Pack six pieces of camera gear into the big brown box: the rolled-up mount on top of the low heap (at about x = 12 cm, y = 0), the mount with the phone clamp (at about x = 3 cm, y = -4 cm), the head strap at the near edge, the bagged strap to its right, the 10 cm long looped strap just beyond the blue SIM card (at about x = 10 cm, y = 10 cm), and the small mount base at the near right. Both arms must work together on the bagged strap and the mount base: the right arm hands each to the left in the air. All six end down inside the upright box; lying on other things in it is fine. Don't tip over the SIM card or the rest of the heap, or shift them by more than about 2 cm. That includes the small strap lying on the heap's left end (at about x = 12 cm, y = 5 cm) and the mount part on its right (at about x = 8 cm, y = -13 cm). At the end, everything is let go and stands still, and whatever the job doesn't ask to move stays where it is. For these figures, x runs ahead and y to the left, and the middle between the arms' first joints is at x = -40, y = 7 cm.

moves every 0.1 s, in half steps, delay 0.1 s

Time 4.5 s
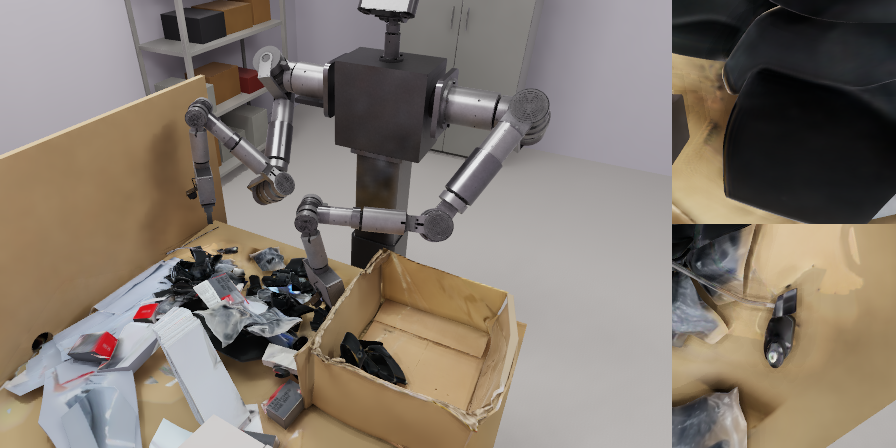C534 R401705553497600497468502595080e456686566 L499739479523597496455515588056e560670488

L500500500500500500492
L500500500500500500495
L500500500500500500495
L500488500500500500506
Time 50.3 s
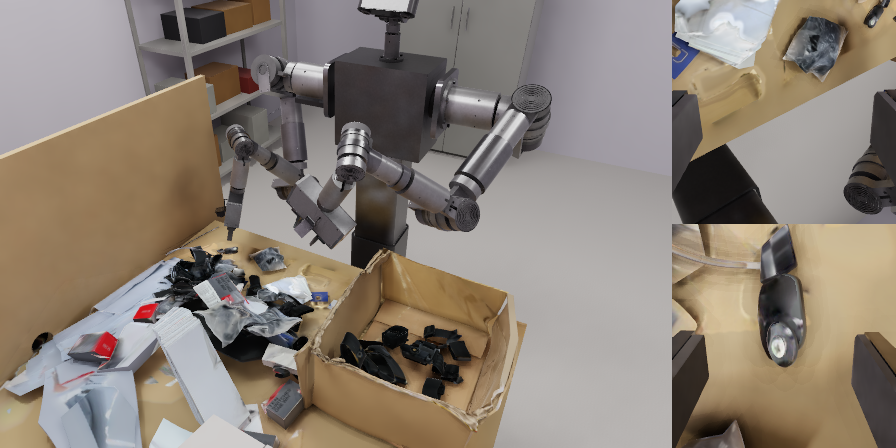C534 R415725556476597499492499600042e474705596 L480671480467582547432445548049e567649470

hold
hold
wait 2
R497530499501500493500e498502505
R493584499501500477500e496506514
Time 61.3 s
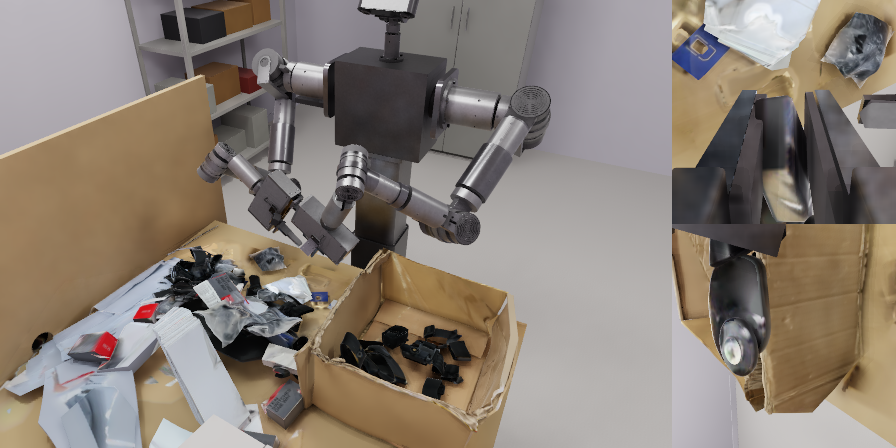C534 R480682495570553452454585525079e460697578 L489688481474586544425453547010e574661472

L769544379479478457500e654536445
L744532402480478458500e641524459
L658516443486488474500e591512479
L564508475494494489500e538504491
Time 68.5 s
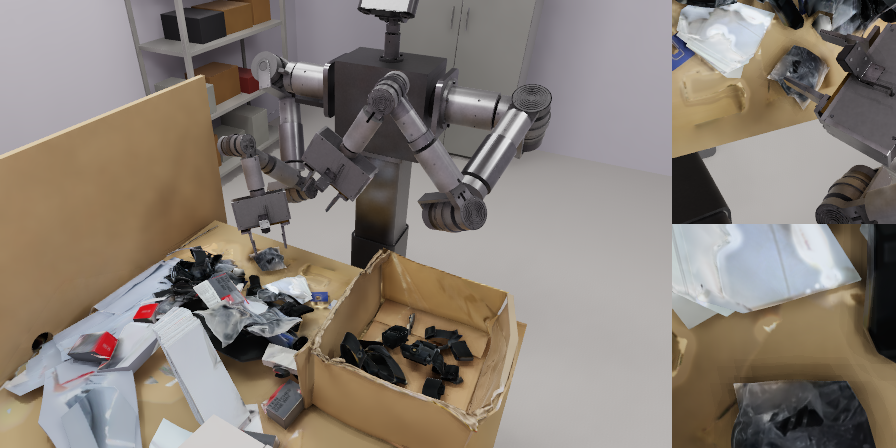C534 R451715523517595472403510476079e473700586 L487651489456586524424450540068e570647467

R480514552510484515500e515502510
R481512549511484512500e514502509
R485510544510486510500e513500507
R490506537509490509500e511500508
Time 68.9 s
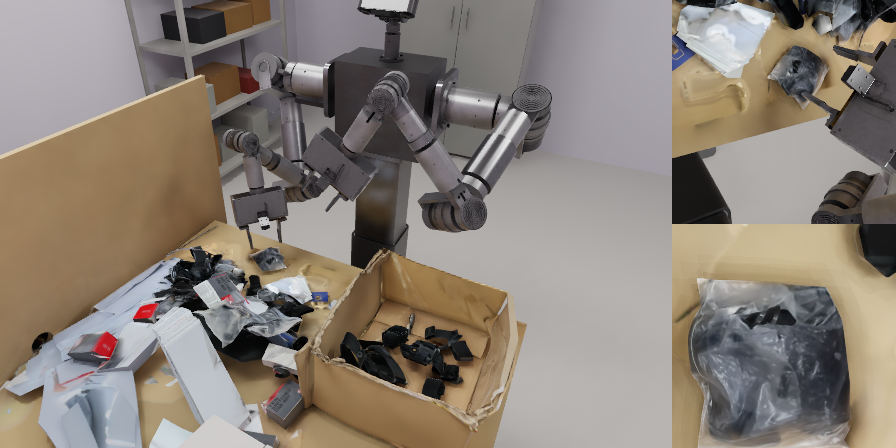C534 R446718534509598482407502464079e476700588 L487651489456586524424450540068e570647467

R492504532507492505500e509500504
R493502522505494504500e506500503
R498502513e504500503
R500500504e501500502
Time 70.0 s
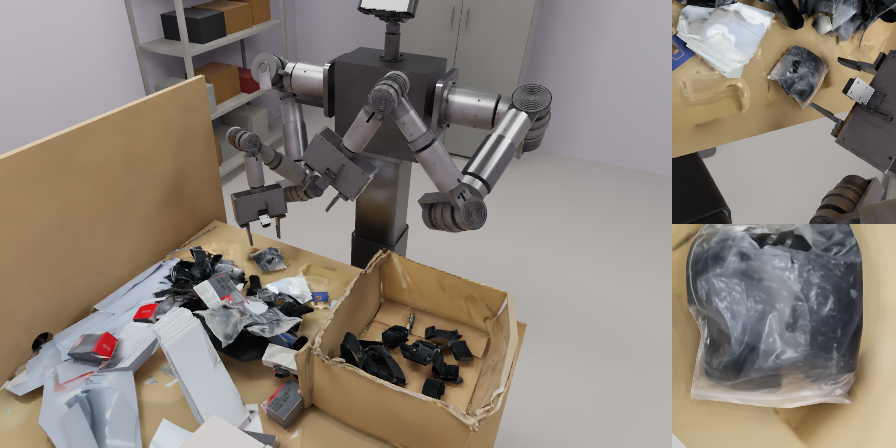C534 R444721541509599491409504458079e477700588 L487651489456586524424450540068e570647467

R482546496529498462500e452472444
R492538493528494458500e450468440
R500520491520494460500e457468448
R502508492511496474500e471478468
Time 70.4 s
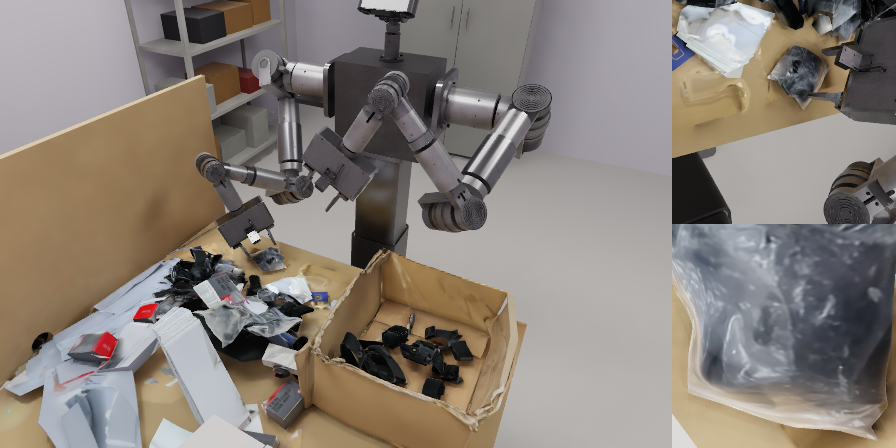C534 R442730541536593512417538459079e469695578 L487651489456586524424450540068e570647467

R500500496504498491500e486492487
hold
hold
hold
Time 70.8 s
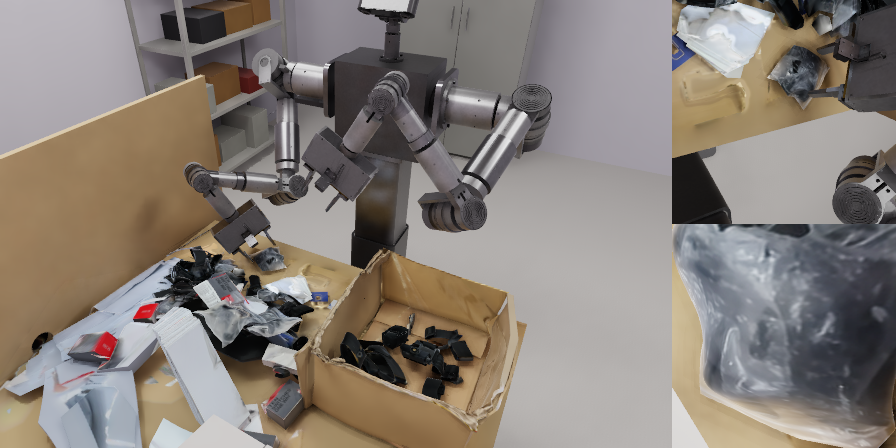C534 R442731540543589516421546460079e465693575 L487651489456586524424450540068e570647467

hold
R503510501e498508510
R510530502e492524527
R512534505e492528532
R505518509e496516518
R500504504
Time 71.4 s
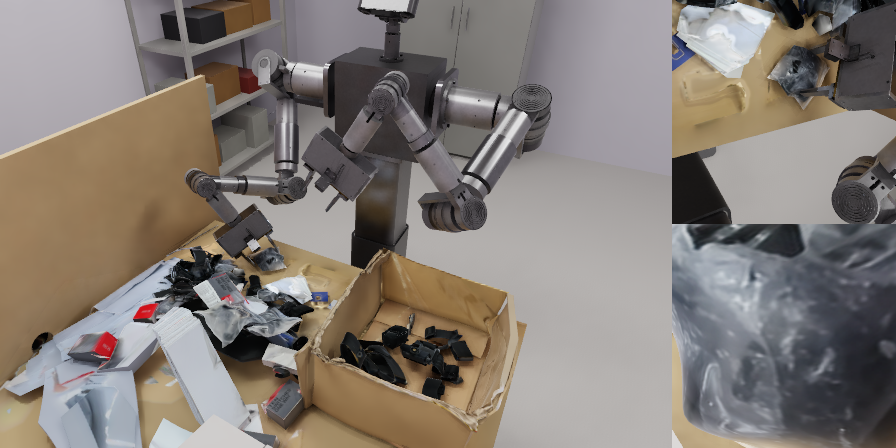C534 R444735540543589515421545460079e464696578 L487651489456586524424450540068e570647467

hold
hold
hold
R500500500500500500460
R500500500500500500460
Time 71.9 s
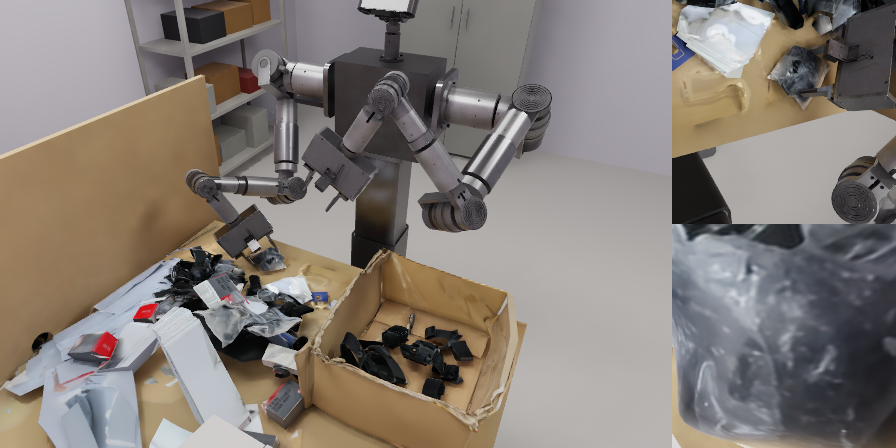C534 R444735540543589516421545460071e464696578 L487651489456586524424450540068e570647467

R500500500500500500460
R500500500500500500460
R500500500500500500460
hold
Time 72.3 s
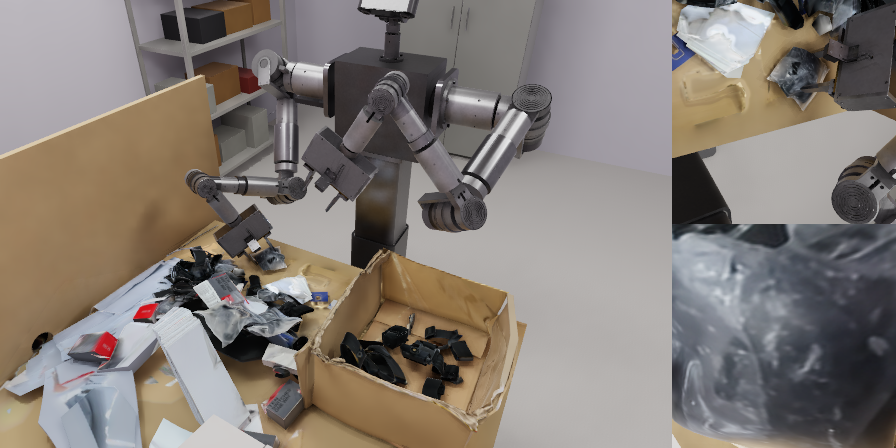C534 R444735540543589516421545460062e464696579 L487651489456586524424450540068e570647467

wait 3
R500500500497504499490e500504504
R501498497494512501490e499510514
R500496496492522502490e497518524
R501490493488530499490e496524534
R503484496486534499490e493528542
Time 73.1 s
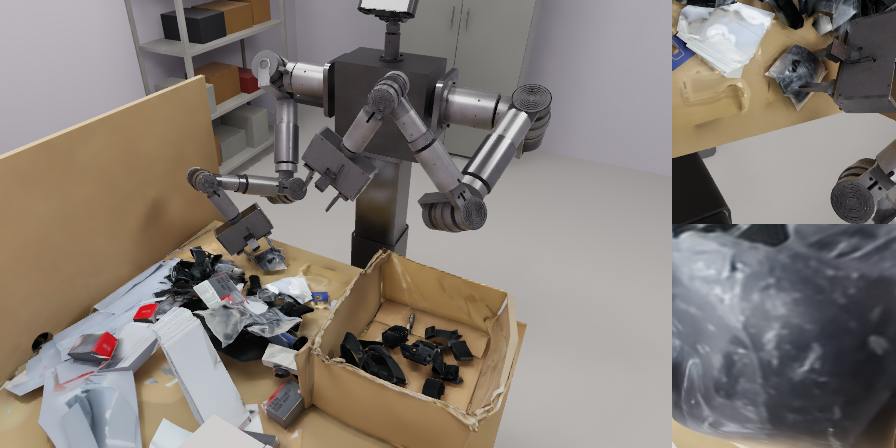C534 R444734539544589506416544467062e464699582 L487651489456586524424450540068e570647467

R503480501486534499490e496530548
R507476505486530499490e496528548
R509476509489524497490e496524543
R509480509492518498490e497518533
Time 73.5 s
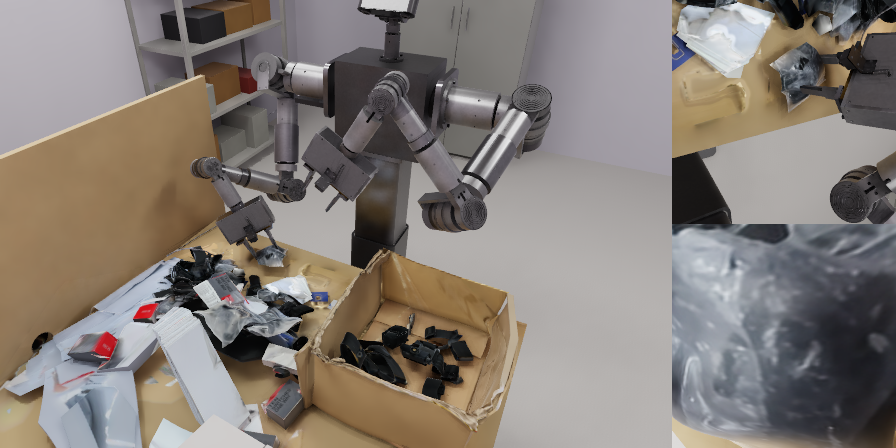C534 R446729538545588486411543484062e463704591 L487651489456586524424450540068e570647467

R506488506495512498490e499510523
R503496505e500504509
hold
hold
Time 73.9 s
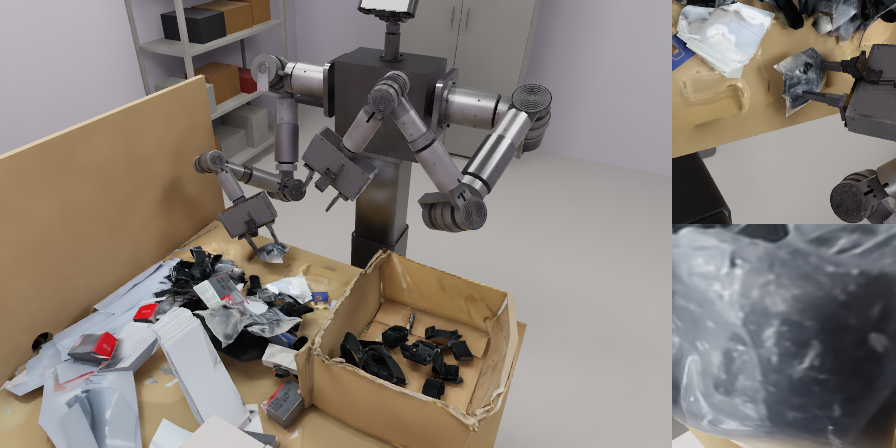C534 R447727539545587480411544489062e462706595 L487651489456586524424450540068e570647467

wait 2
R502498495e500500500
R508492482495502496490e499500498
R518484466491506491490e501498497
R527478452491510487490e502498495
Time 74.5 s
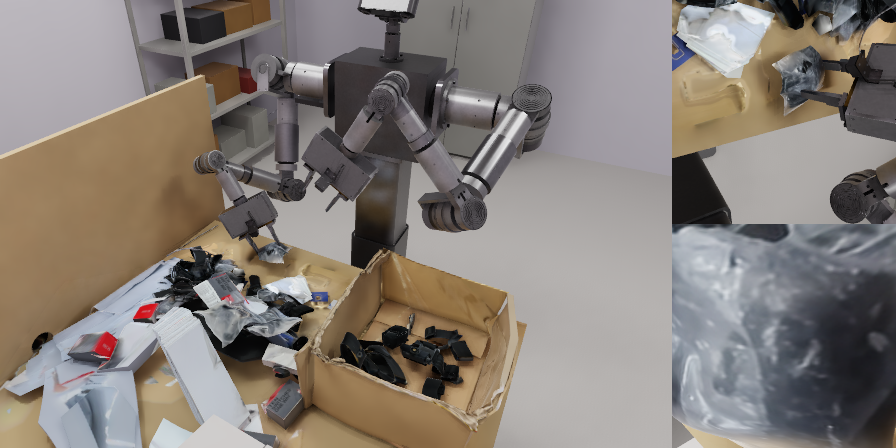C534 R448725537546585477411545490062e462706595 L487651489456586524424450540068e570647467

R537468442490512481490e501496493
R547456434487514475490e502496492
R554446431486516469490e502496492
R558434431487516464490e502496492
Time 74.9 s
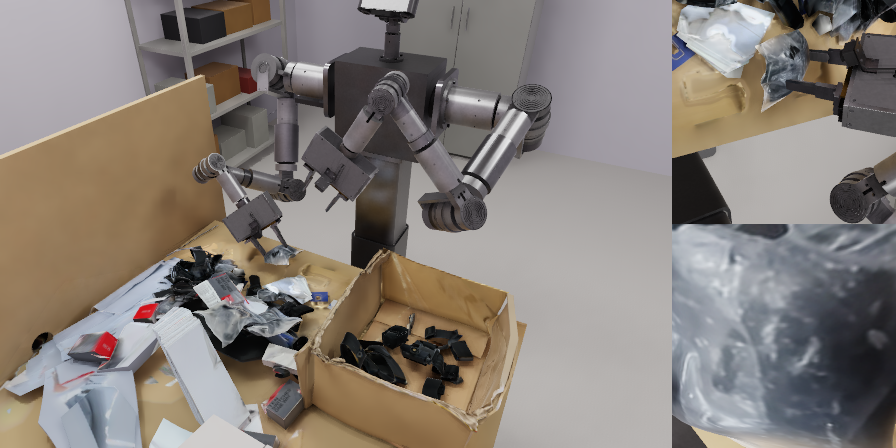C534 R457717523556574464419559495062e463706593 L487651489456586524424450540068e570647467

R560424434490514460490e501494488
R561414440492512455490e501494488
R559408448496512450490e502494490
R553404458499508451490e502494490
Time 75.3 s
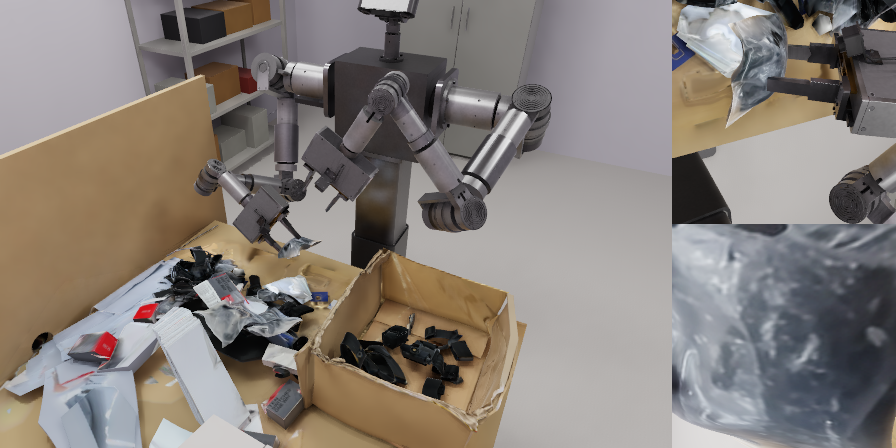C534 R470700509572550451443582499062e463705592 L487651489456586524424450540068e570647467

R544404468501506452490e502494490
R534412475502504453490e502496492
R527422483503500458490e502496495
R519436490504500466490e502496495
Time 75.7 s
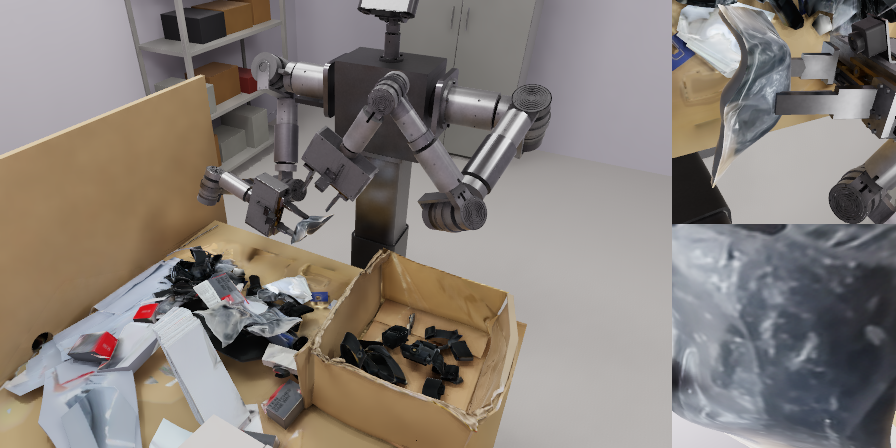C534 R478680502583521448476597502062e463704590 L487651489456586524424450540068e570647467

R512454493505500475490e503498496
R507474496501498486490e501498497
R502490499e499498498
hold
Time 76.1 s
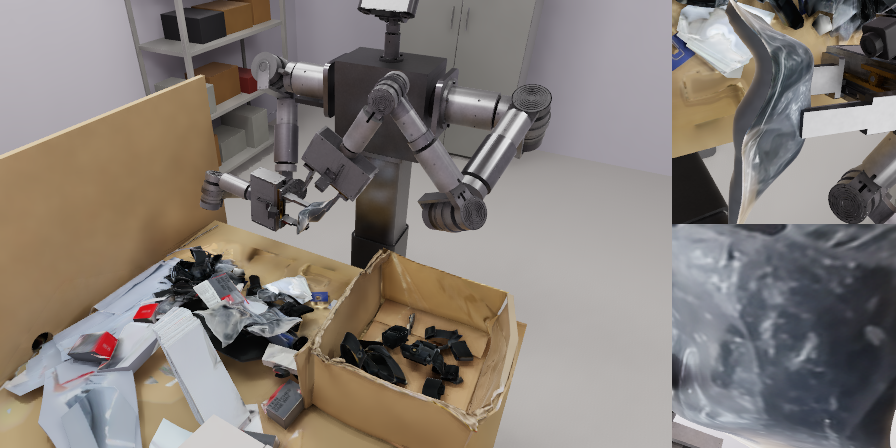C534 R480671501585509449492600504061e463703589 L487651489456586524424450540068e570647467

hold
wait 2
L481534508e496518509
L450596525e490558528
L450610533e489566535
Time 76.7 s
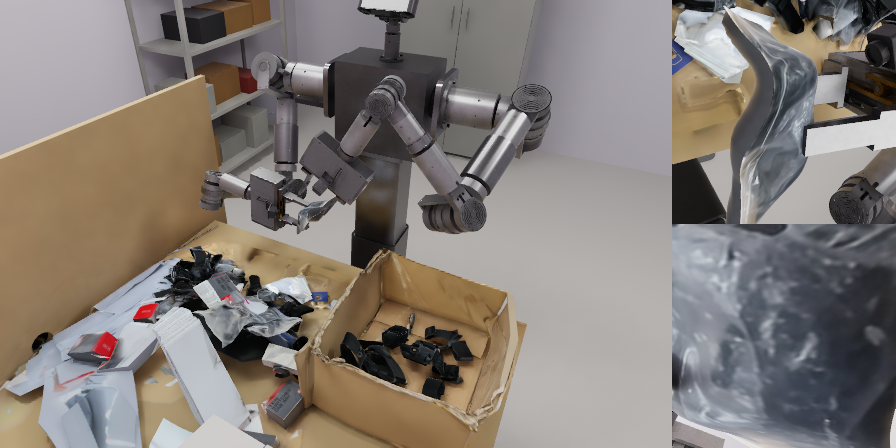C534 R480671501585509449492600504061e463703589 L483657490455586523424450540068e570649468

L477560521e494536519
L498516508
hold
hold
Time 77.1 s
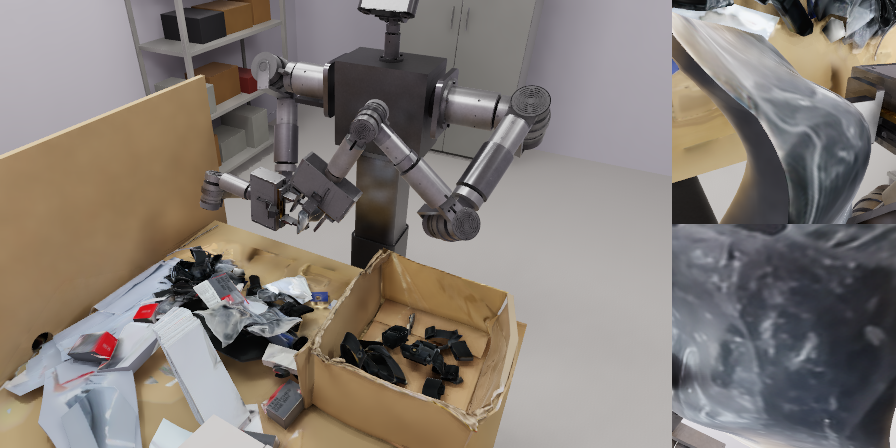C534 R480671501585509449492600504061e463703589 L479669493456587524423450540068e569657472

hold
L498500501500500500494
L498500501500500500494
L500500500500500500487
L500500500500500500487
L500500500500500500487
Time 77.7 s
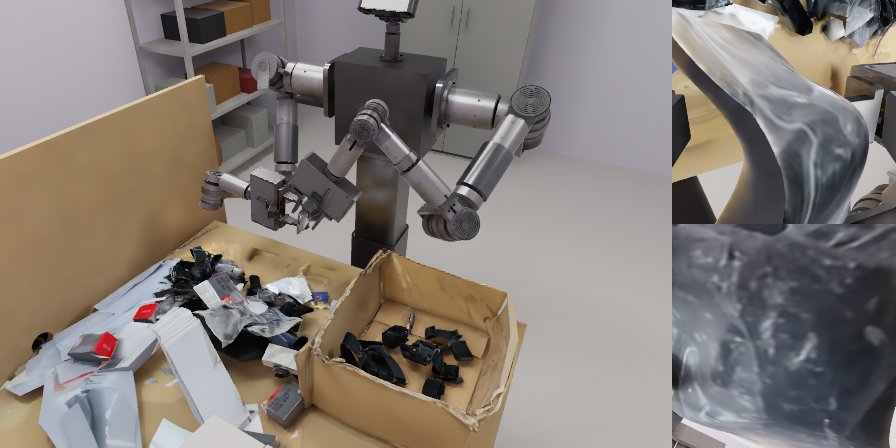C534 R480671501585509449492600504061e463703589 L479669493457587524423451540055e569657472

L500500500500500500487
L500500500500500500487
L498500501500500500487
L498500501502500499487
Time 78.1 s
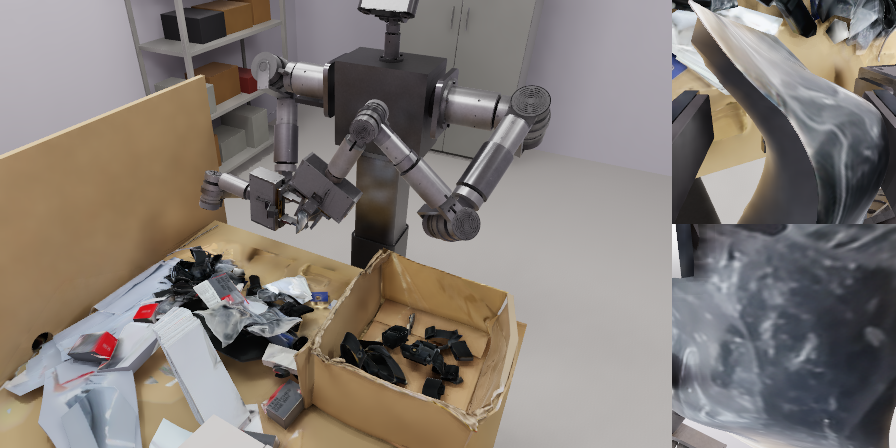C534 R480671501585508448493600504061e463703589 L479669493457587523423451541042e569657472

L498500501502500499487
L498498501500500500494
L501498502500500500494
L499498503500500500494
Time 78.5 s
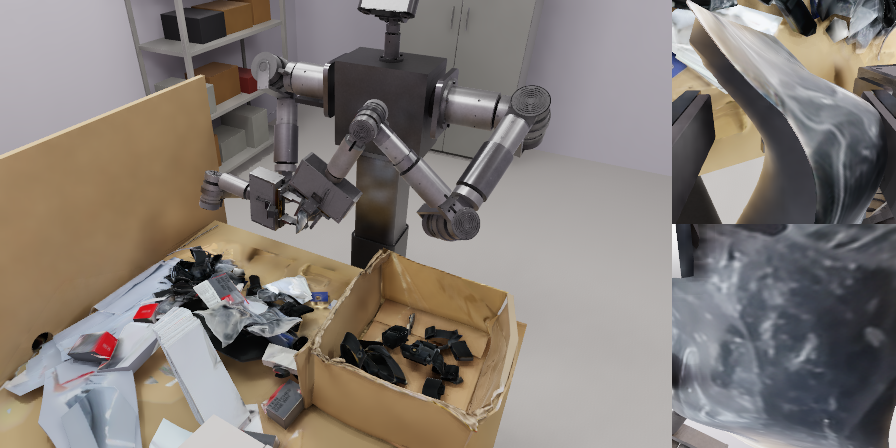C534 R480671501585508448493600504061e463703589 L479669493457587524423451541042e569657472

L498500501500498500504
hold
hold
R502500499500500500520
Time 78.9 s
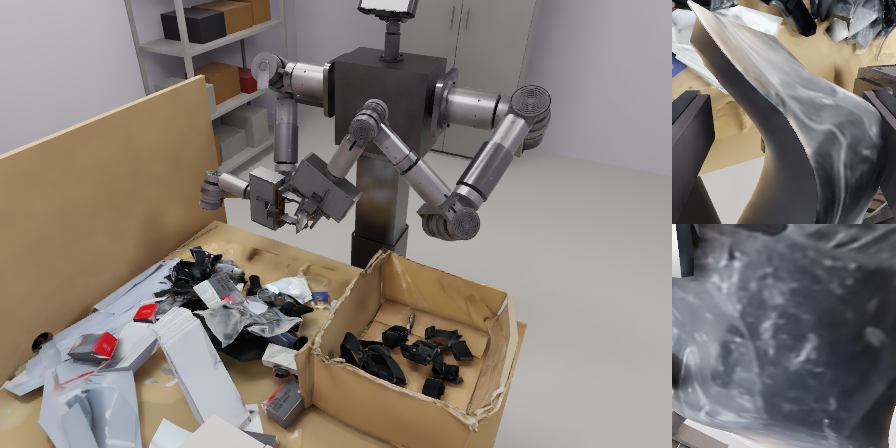C534 R480671501585508448493600504061e463703589 L479669493457587523423451541042e569657472

R502500499500500500520
R503500501500500500512
hold
hold
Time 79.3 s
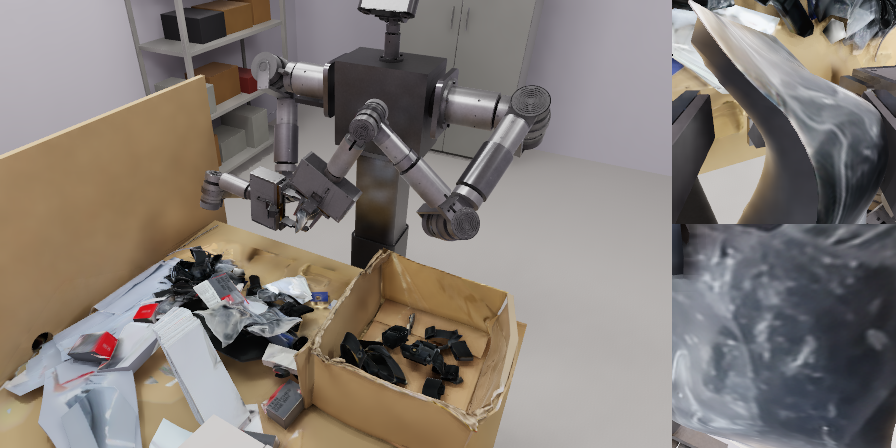C534 R480671500585508449493600504080e463703589 L479668493457587523423451540042e570657471

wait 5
L533508480496502497500e518506488
L615532434485506485500e566518463
L705554391474510473500e619524439
L754554376467510468500e652524433
L749544388468508465500e650514445
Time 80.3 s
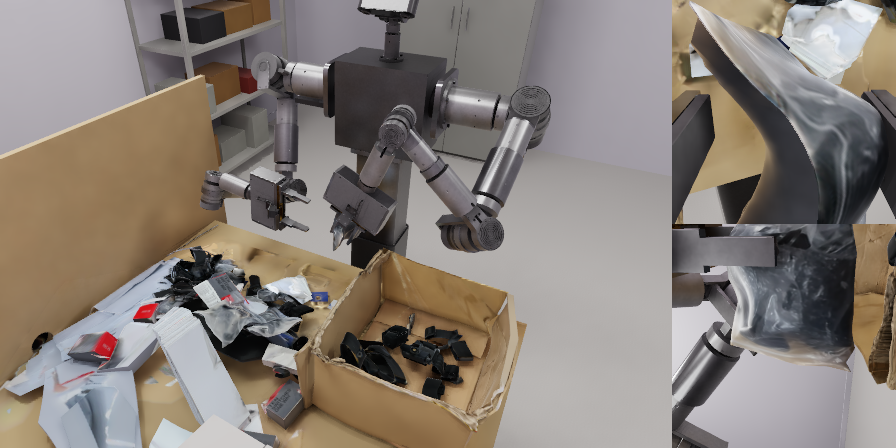C534 R480671500585508449493600504080e463703589 L509675479471595514421468552042e584660464

L669524430478504476500e601504469
L570510470490500490500e545500487
L514502492
hold
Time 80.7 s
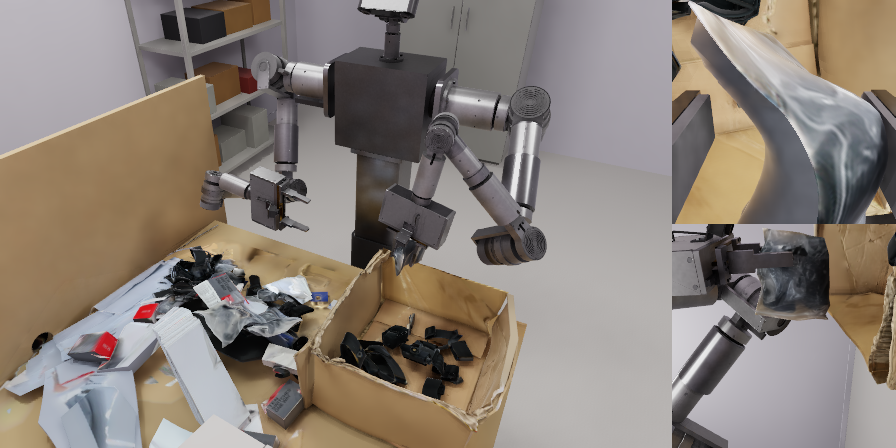C534 R480671500585508449493600504080e463703589 L538679467485599501419486557042e603662458

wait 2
L497520499504494503500e510518506
L491572496510476506500e535560522
L491632491516458509500e563602546
L504672491518448508500e586622568
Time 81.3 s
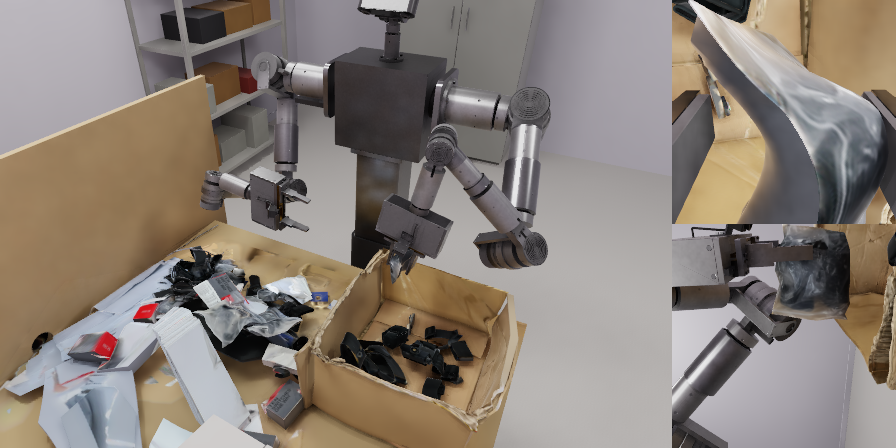C534 R480671500585508449493600504080e463703589 L535689466479598504414480546042e607669461

L521684498514448506500e593620582
L533658503510460502500e584594577
L532608508506476499500e559558555
L516546509504490498500e527524524
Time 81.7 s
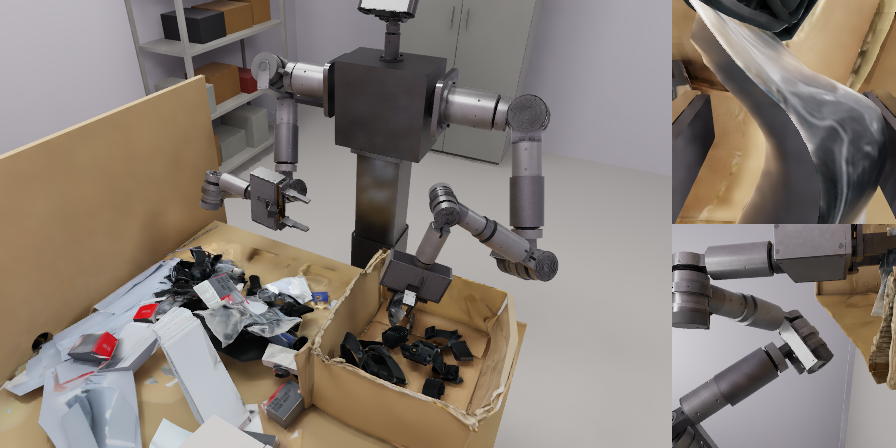C534 R480671500585508449493600504080e463703589 L538721464473596504405473513042e623690475

L506510506
hold
hold
hold
L500500500500500500514
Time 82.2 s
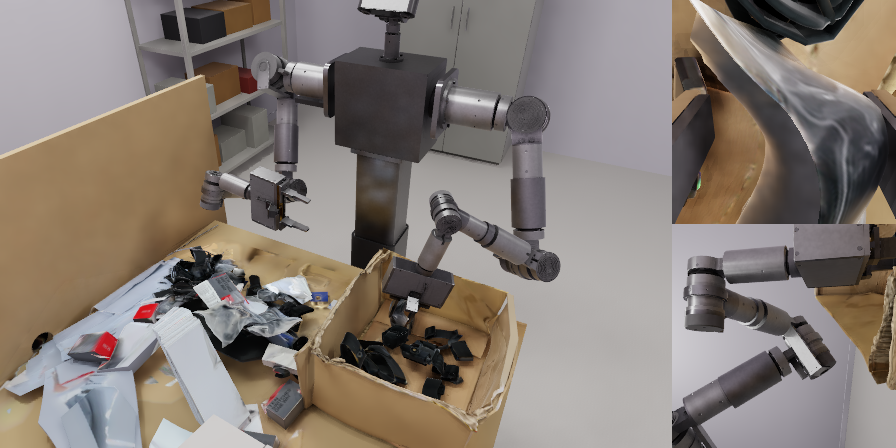C534 R480671500585508449493600504080e463703589 L539725465473596504404473510042e625692477

L502500499500500500514
L500500500500500500505
hold
hold
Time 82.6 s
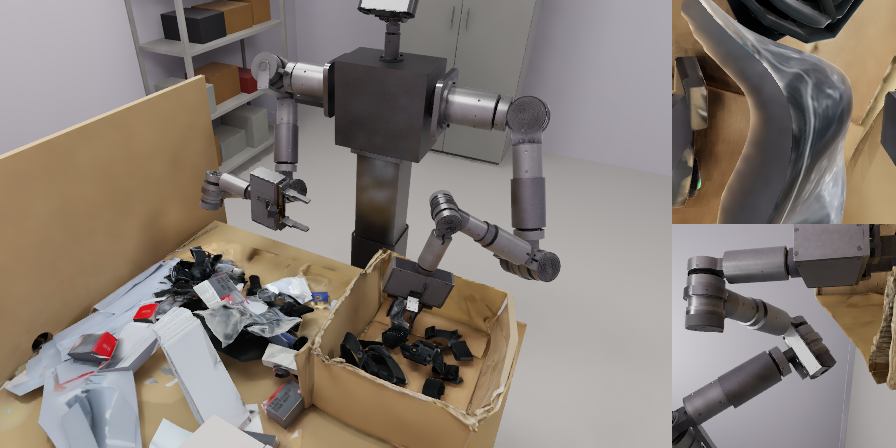C534 R480671500585508449493600504080e464703589 L539725465473596504404473510055e626692477

hold
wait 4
L500482496e504478478
L506446490502502495500e507430433
L519422481501500488500e511388406
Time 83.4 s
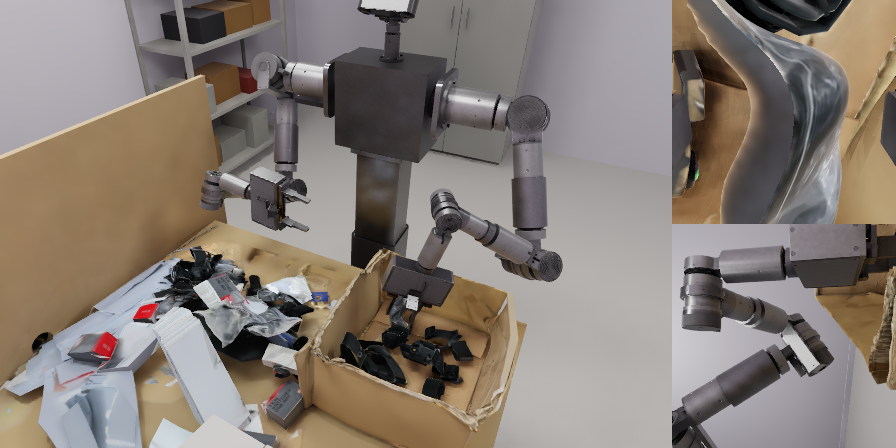C534 R480671500585508449493600504080e464703589 L539722465474596505404474510055e626688474

L521432475499498489500e512400425
L513466482e507452467
L502490490
hold
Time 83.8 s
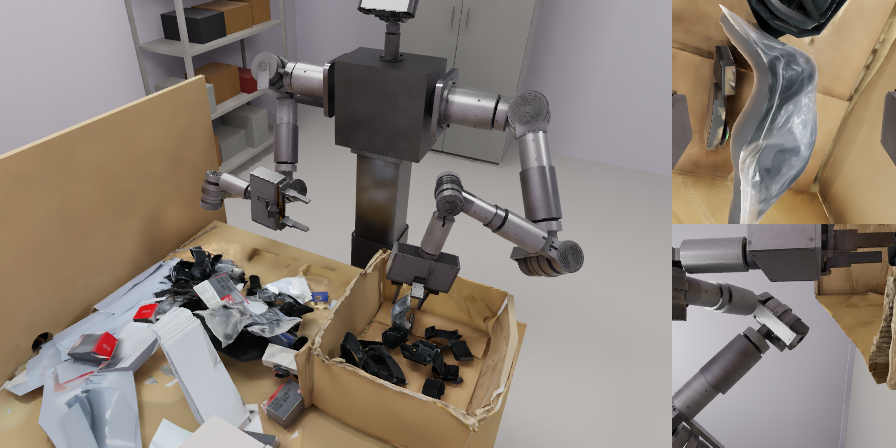C534 R480671500585508449493600504080e464703589 L542711462479598505403479510055e628673462

hold
hold
L499488498498500501500e510478488
L500456496494504506500e532422458
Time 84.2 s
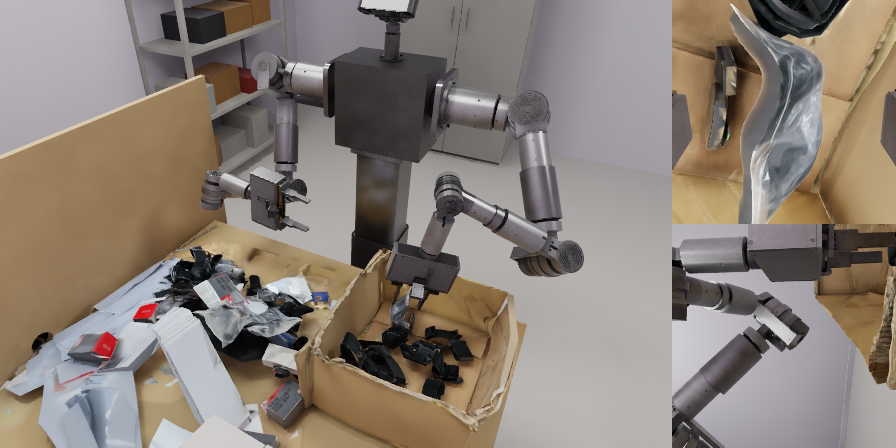C534 R480671500585508449493600504080e464703589 L542711463479598505403479510055e629670460

L511426492493506508500e562360438
L532416492495502507500e581328443
L544424493496496505500e581336466
L537452494499494503500e559390487
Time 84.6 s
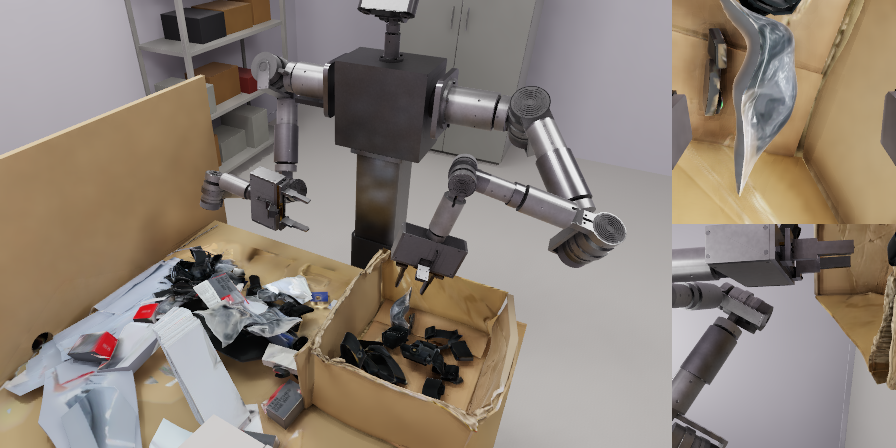C534 R480671500585508449493600504080e464703589 L544698464474596505404473512055e639647451

L520476491e528452497
L506492494
hold
hold
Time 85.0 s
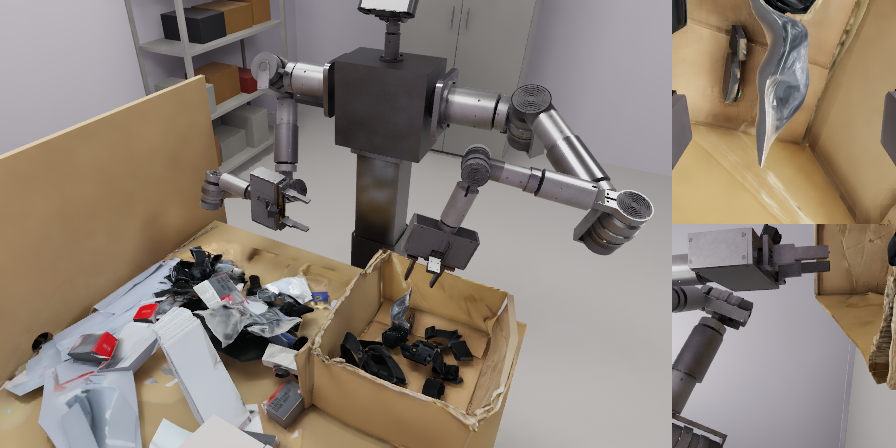C534 R480671500585508449493600504080e464703589 L548693463473596504404473510055e646635450

hold
hold
hold
hold
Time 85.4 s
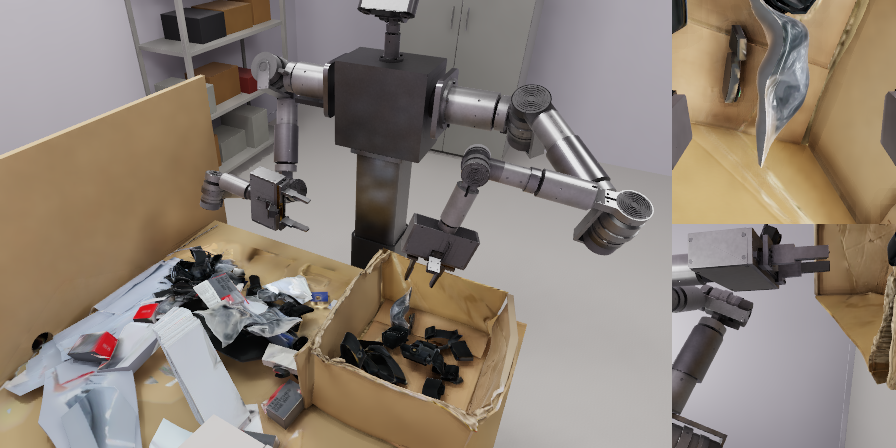C534 R480671500585508449493600504080e464703589 L548693463473596504404473510055e646635450

hold
hold
hold
hold
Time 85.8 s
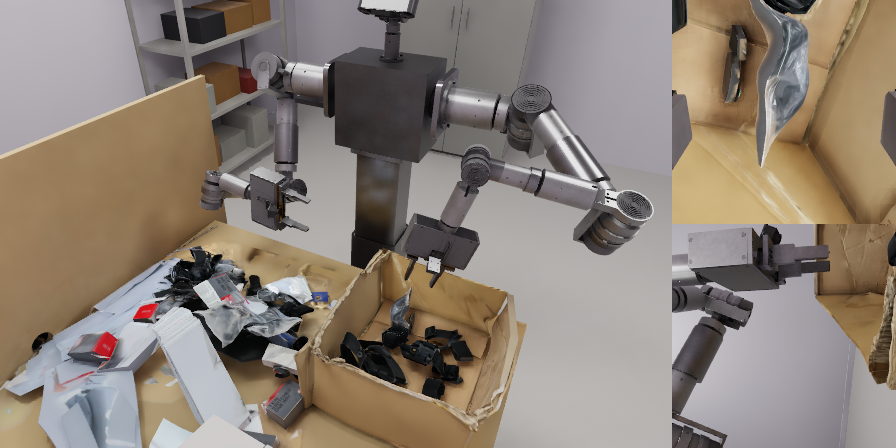C534 R480671500585508449493600504080e464703589 L548693463473596504404473510055e646635450

hold
hold
hold
